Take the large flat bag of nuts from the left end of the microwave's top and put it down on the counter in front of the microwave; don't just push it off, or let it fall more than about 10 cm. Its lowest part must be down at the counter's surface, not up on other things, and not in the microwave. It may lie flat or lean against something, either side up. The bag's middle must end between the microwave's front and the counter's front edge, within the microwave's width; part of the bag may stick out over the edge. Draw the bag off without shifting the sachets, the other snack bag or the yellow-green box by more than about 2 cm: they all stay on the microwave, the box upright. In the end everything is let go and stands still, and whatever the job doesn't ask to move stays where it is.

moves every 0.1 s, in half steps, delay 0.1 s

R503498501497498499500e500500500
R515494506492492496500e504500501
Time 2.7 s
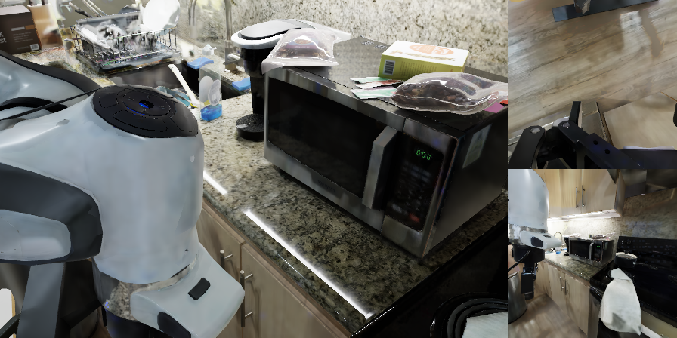C533 R470620316486599503474493596087e369506308

R530488515484482491500e507500502
R553476527475468483500e511498503
R575462542466458475500e516498503
R594448566461448466500e521498506
R608434595457440460500e526498508
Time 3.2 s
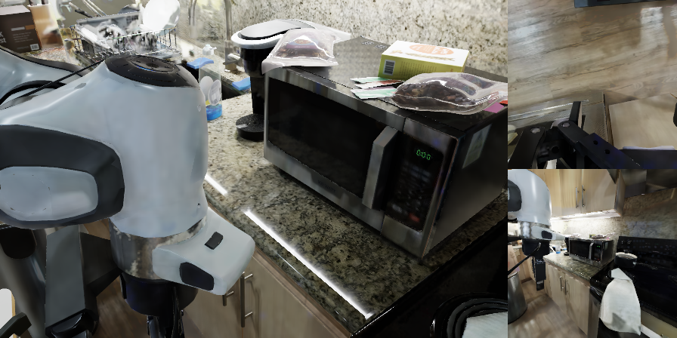C533 R476617321495599491458506591087e370506308

R615418628457432453500e529496511
R612404665460426448500e530496515
R603390702462420443500e532496519
R583380736467416439500e530498521
R554374764473414437500e529498524
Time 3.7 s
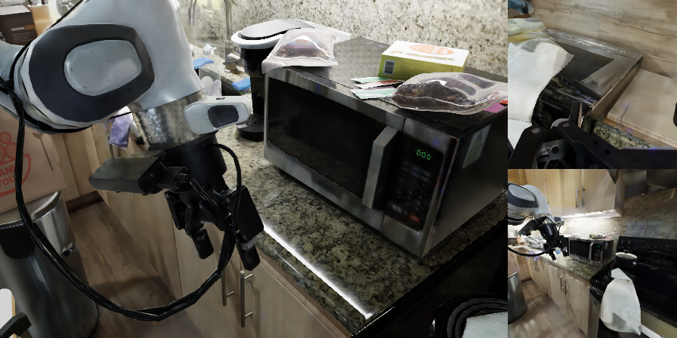C533 R495600350536590474431544557087e373506309

R532410690481440456500e522498520
R506410700485440456500e520498521
R485402720487434454500e518498521
R451388759489422449500e518498523
R456418696494444462500e513498521
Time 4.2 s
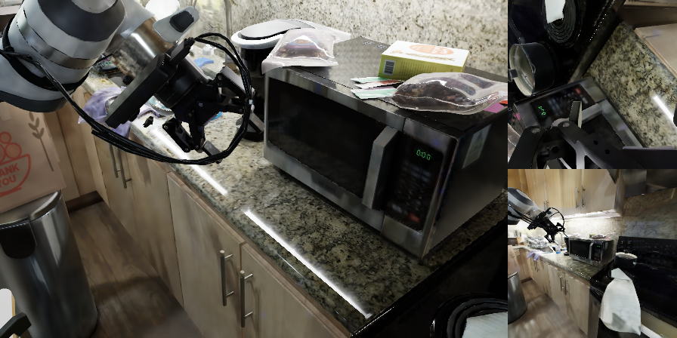C533 R497581393572569491432572516087e376505311

R435422690497446465500e513500521
R424424683497444465500e511500521
R405422690499440465500e511500521
R396430676499446466500e509500520
R410444640502456474500e506500519
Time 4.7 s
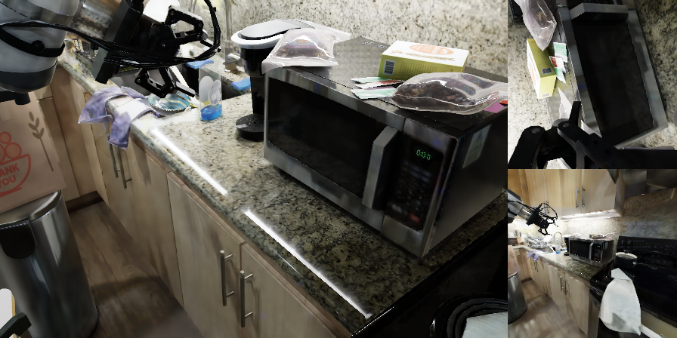C533 R480566430583551521450586490087e377505313

R439462596501470483500e508500516
R474478555501484489500e507500515
R497488528500492494500
R506494517501496496500
R506496513
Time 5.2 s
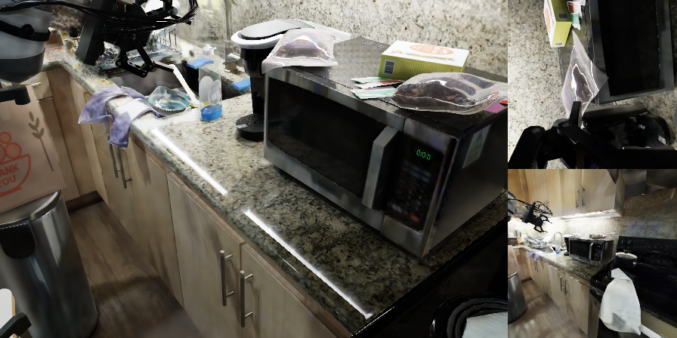C533 R470560443583544534459590483087e377505315

R506496513
R506496513
R506498511
R504498507
R503500503
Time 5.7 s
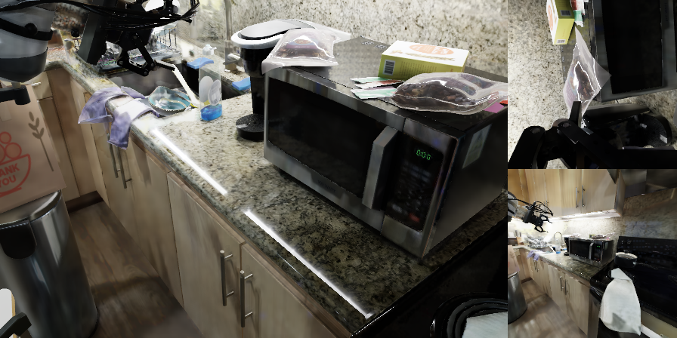C533 R470560445583543535461590483087e378505315

hold
hold
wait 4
R524512509504498492492
R549522521507494483492
R559530525507494483495
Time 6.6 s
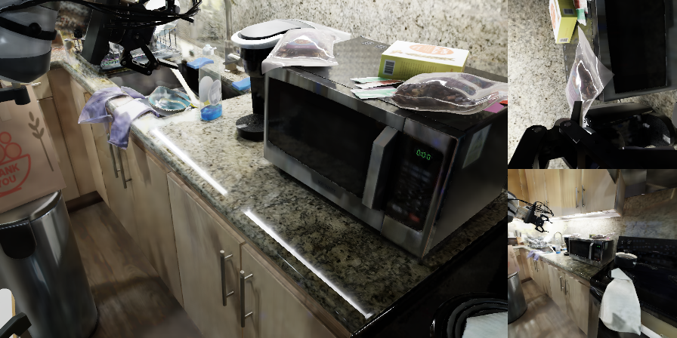C533 R471560446584540536463592484082e379505317

R571542531509494482492
R577542540511494482492
R578540546512492479491
R582540549514492478491
R584540550513492477491
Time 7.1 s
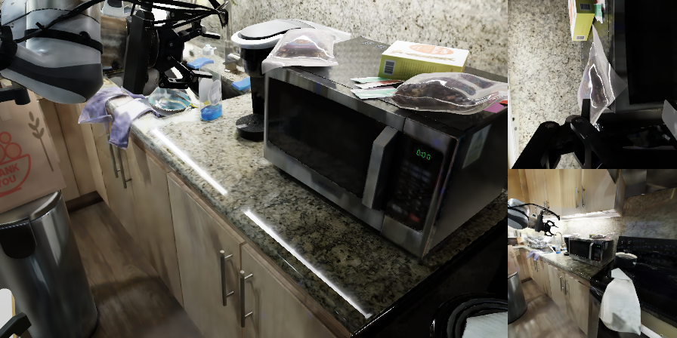C533 R484567450587525542478597488071e385506326

R584536550513492477491
R584530550514494478494
R580524549515496480495
R570518546513496483495
R556512540510498486500
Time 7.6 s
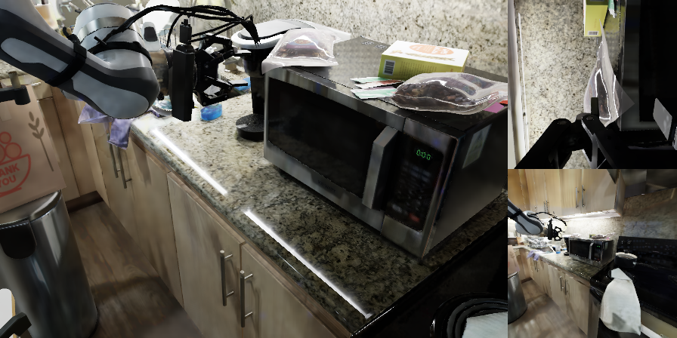C533 R499574456587510548491599494057e393510339

R546506535507498489500
R538500532506500492500
R532494527506500494500
R528494522506502494500
R525494519504502494500
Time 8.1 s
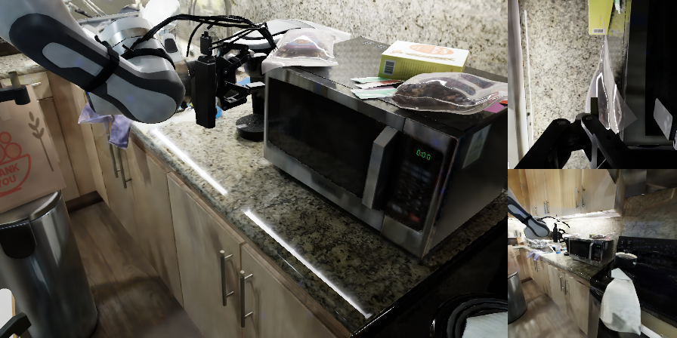C533 R507576461587504550496600497057e398514346

R523496518504500494500
R522496516504500494500
R522496516505500496500
R517496513
R512496511
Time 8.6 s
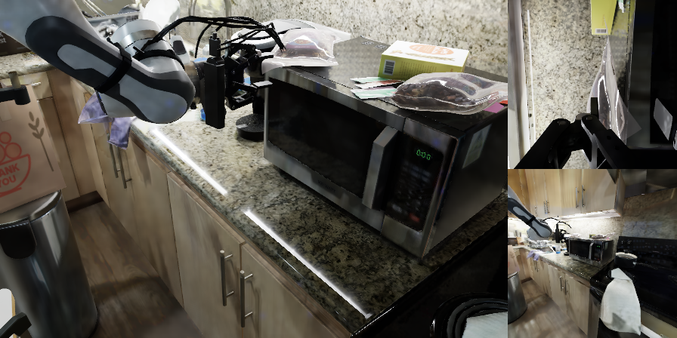C533 R510577463587502550498600499057e400516349

R507496508
R504494505
R502494506
R501494504
R501494504
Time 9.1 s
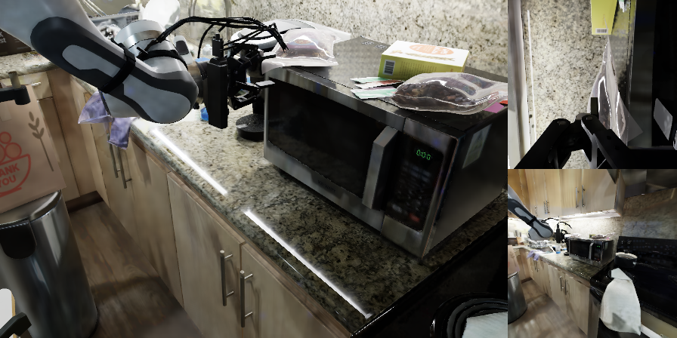C533 R511577464587502550499600499057e401516349

R501498504
hold
hold
hold
hold
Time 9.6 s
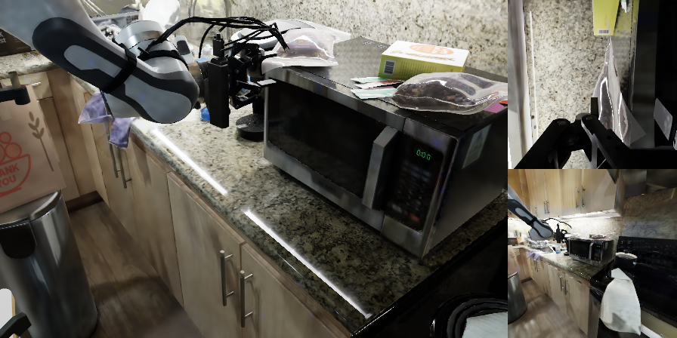C533 R512576465587501549499600500057e401517350

hold
hold
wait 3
R513494494
R527490491
R539488496
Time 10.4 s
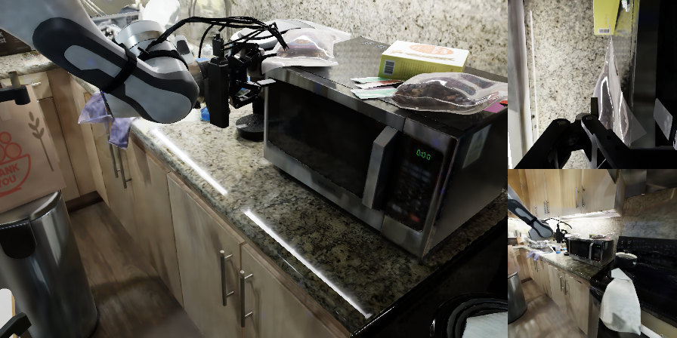C533 R512576464587500549500600500057e402517350

R545492502
R544500513499500503495
R543504521499498503495
R530508521497498503460
R518508517497498503460
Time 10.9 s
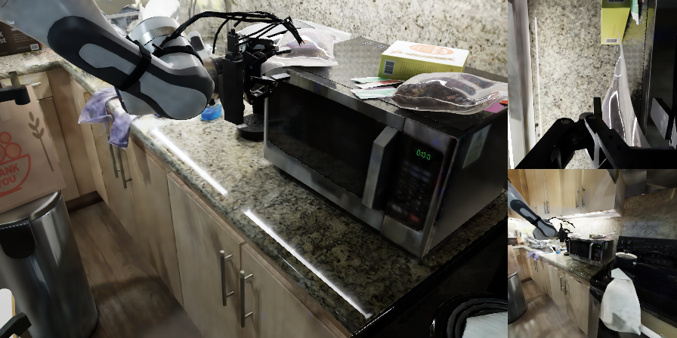C533 R520573464588499548501600501051e404518351

R508508512497498503460
R503506508497498503460
R501506504497498503469
R501502504497498503478
R501498502499498503487
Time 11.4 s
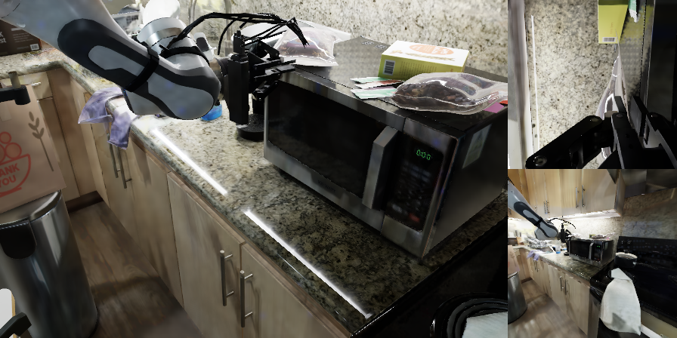C533 R521574466587499549501600501010e406520353

R498508501497498503493
R497510499496500501493
R497510499498500501494
R497510499
R497510499
R497510499
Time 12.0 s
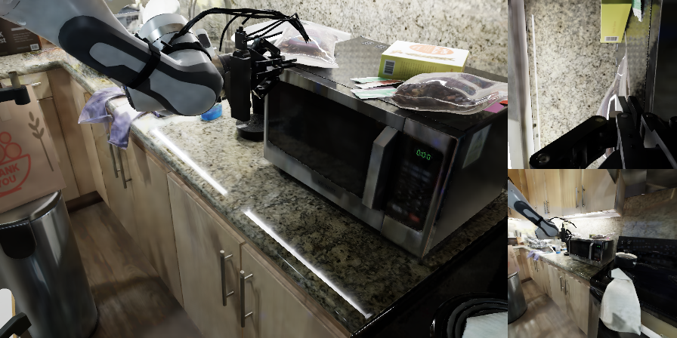C533 R522573466587499549500600501006e406520353

R497510499
R492492496
R489474491
R480452485
R472432480
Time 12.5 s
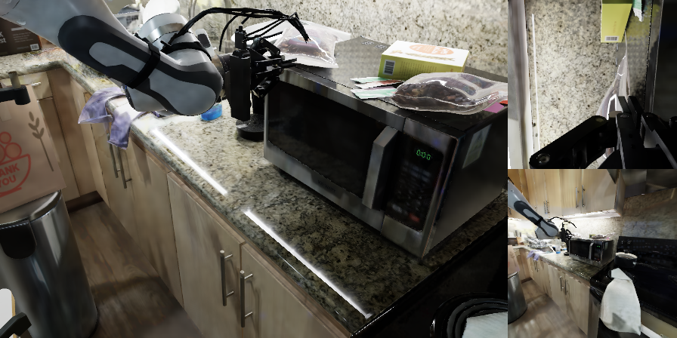C533 R521573466587500549500600500006e405519352

R457416466
R444404451
R434400440504504499494
R429396431506506498494
R446406440509506495494
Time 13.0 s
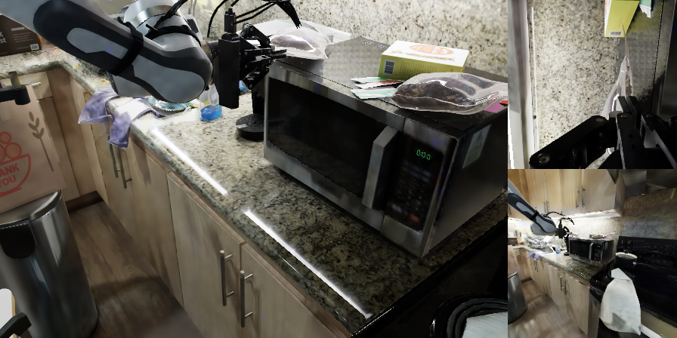C533 R515567463586504552498600496006e401515347

R465416453511506494494
R482430464511506494494
R492438475511508494494
R496440480511508494494
R497438484510506492494
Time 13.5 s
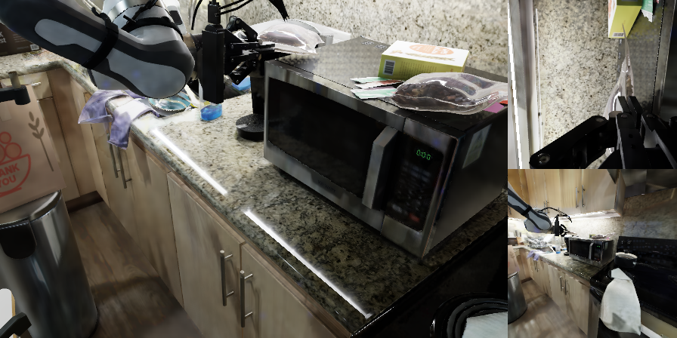C533 R510563459586505552497600496006e397511341

R497440484510506492494
R496456487506504494494
R497478491503504497494
R497496497
R501506502
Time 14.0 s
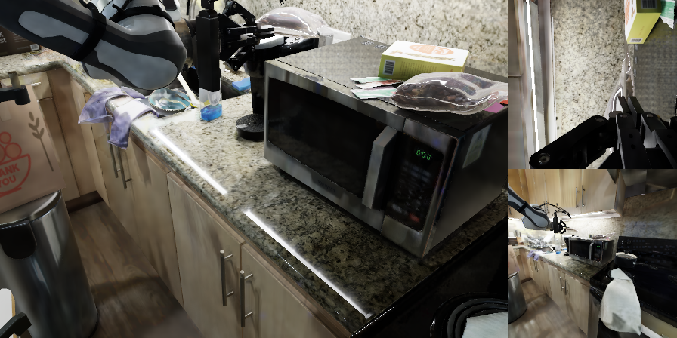C533 R509555456587500549499600500006e395510338

R502510506
R503506508
R503504508
R504502507
R504502507
R504502507
R504500507
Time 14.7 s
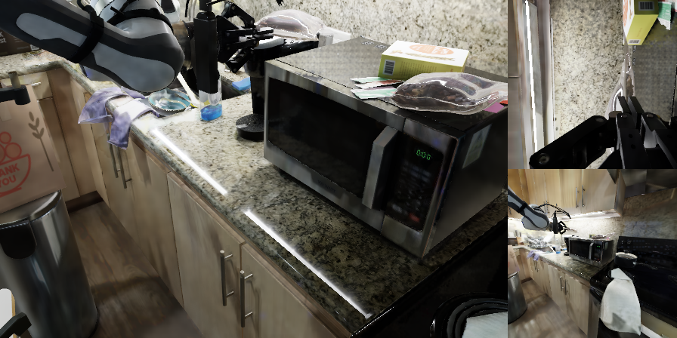C533 R509556456587501549499600500006e394510338

R504498507
R504496505
R503496503
R503498503
hold
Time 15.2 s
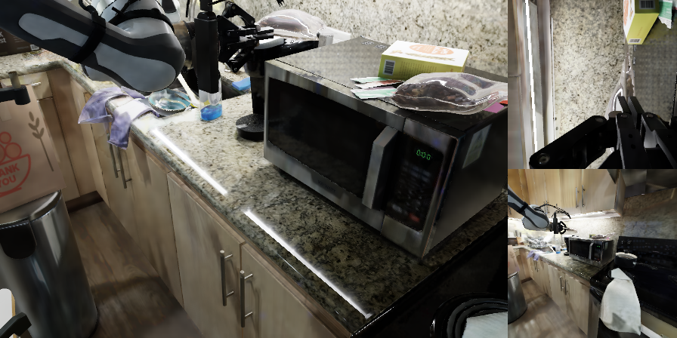C533 R509556457587500549500600500006e395510338

hold
hold
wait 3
R479500475500508500494
R458500455500518500494
R454500452500518500494
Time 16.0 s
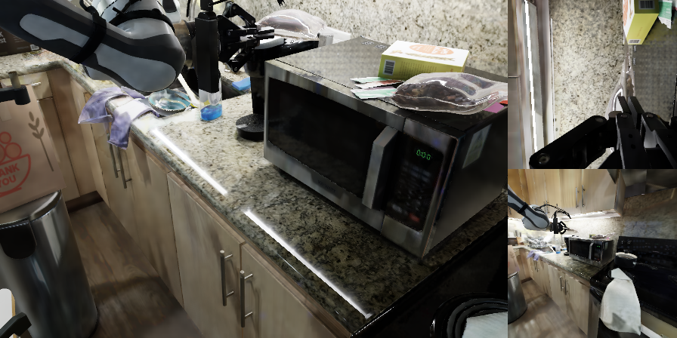C533 R509556457588501547499600500006e394510338

R436498435499522498494
R425496420499524498494
R415494408499528496494
R408494402499530496494
R405494399499532496494
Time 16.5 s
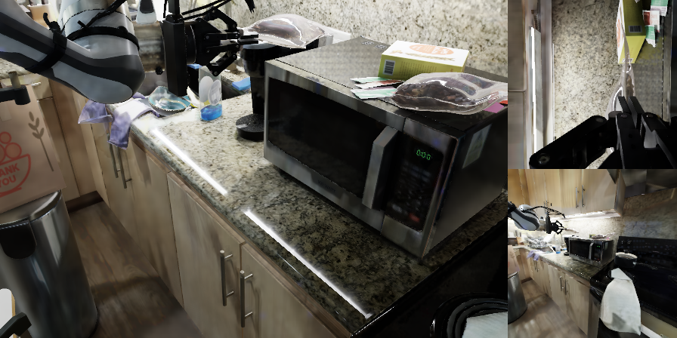C533 R500557449594501534498600501006e389508333

R407494398499532496494
R409500398497530497494
R411506399497530497494
R416510401497530497494
R427530413497528497494
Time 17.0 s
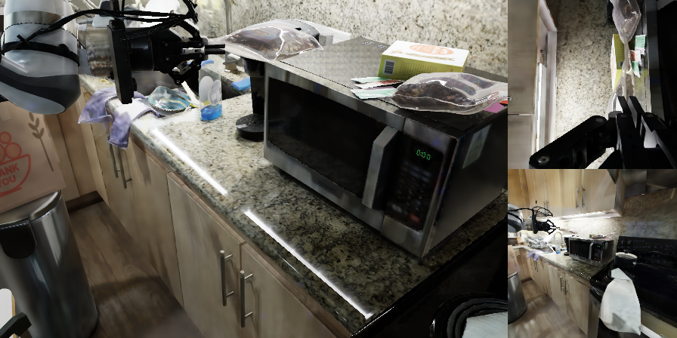C533 R486558435599502513498600501006e382506326

R437548424498526494494
R449560435498522494494
R465574453498516494494
R482584470500512494494
R492588484502508493494
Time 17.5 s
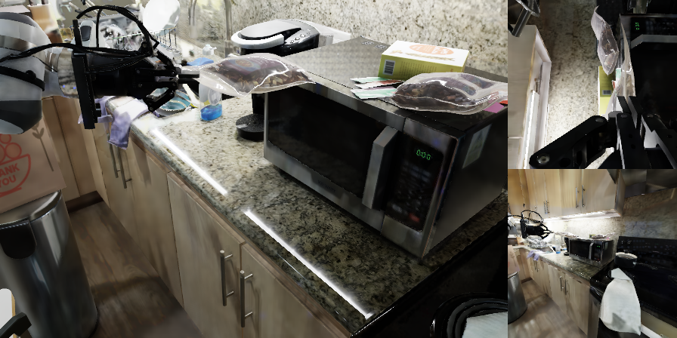C533 R476569424600503498497600499006e380506327

R497592491502508493494
R499592496504506492494
R498588501504506492494
R501586502504504492494
R502582506504504492494
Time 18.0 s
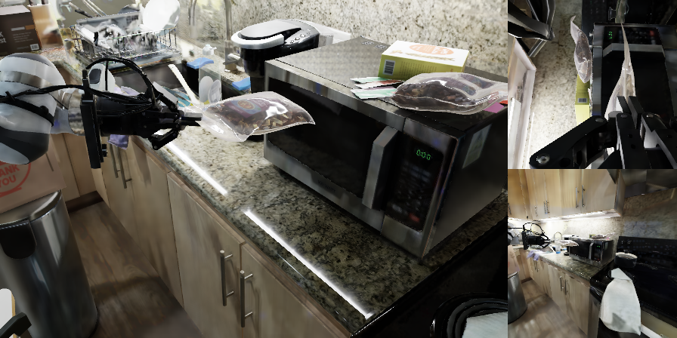C533 R477589423600504493496600499006e385509339

R503580509503504491494
R506580511503504491494
R506582513503502491494
R507582515503502491494
R509580514503502489494
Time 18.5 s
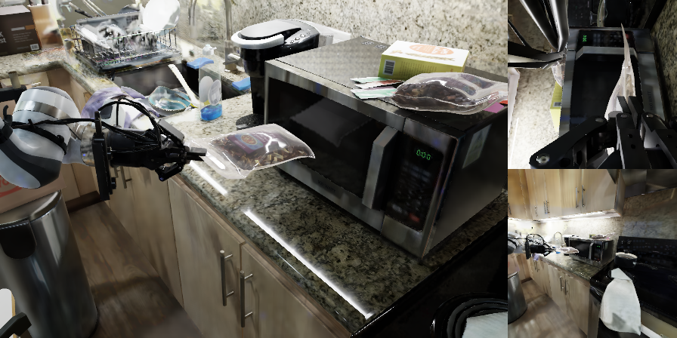C533 R477607423599505490495600499006e391515352

R509580516503500489494
R511580515503498489494
R512580517503498489494
R514578516502496487494
R515564518502494487494
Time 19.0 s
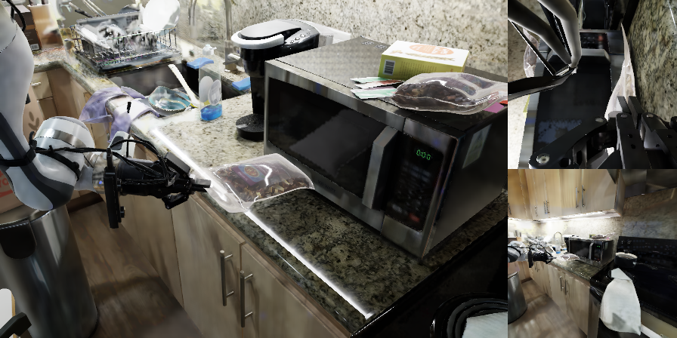C533 R478626424599506487494600499006e397524364

R514558516501494485494
R511546515501494485494
R511536513501494485494
R508520512502494487494
R506516511501492489494
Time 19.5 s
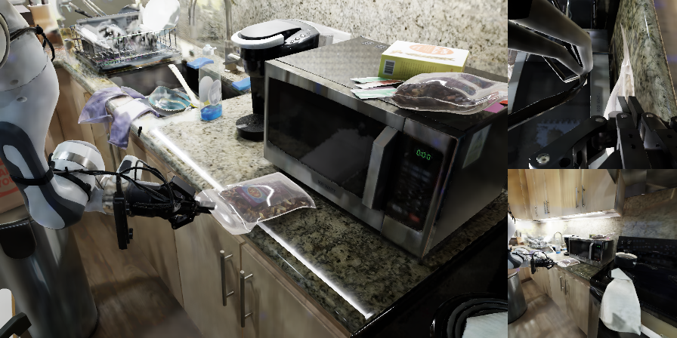C533 R480640425599505486495600500006e401534373

R504516507501492489494
R504516505501492491494
R502518506499492492494
R502518506499492492494
R501520504499492492495
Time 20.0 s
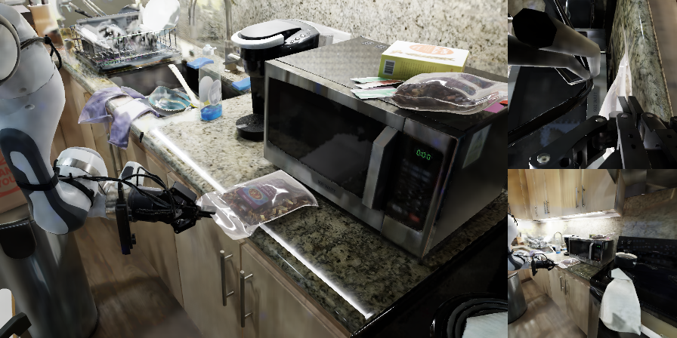C533 R480643426599503486497600501005e402537376

R503524503498492494495
R503520503498492494495
R503516503498492494495
R503512503498492494495
R501510502499492496495
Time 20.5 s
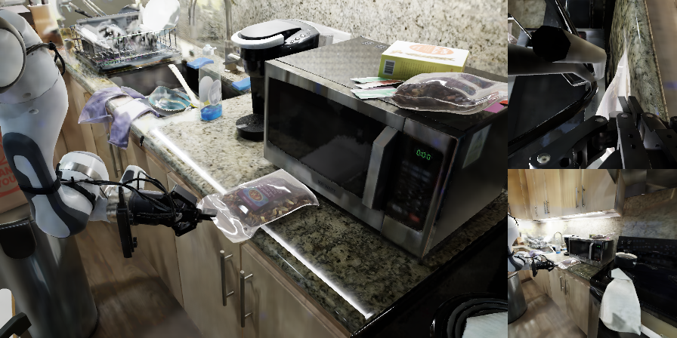C533 R480645426599502486498600501005e402539378

R501510502499492496495
R501510502499492496495
R501508502499492496495
R498506501499494498495
R496504499
